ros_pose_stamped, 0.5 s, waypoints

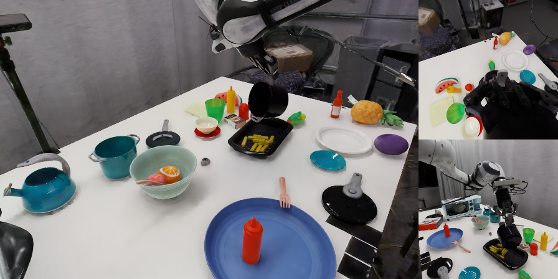R 686 -134 223, -26 -62 -74, -92 40 -1, 27. Camera 311 588 487, 56 -63 -53, -76 -65 -3
pose: {position: {x: 0.6857, y: -0.1338, z: 0.2232}, orientation: {x: 0.511, y: -0.781, z: 0.201, w: 0.298}}
gripper: {position: 0.0273}

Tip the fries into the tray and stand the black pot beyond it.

pose: {position: {x: 0.6850, y: -0.1399, z: 0.2228}, orientation: {x: 0.442, y: -0.883, z: 0.071, w: 0.141}}
gripper: {position: 0.0000}
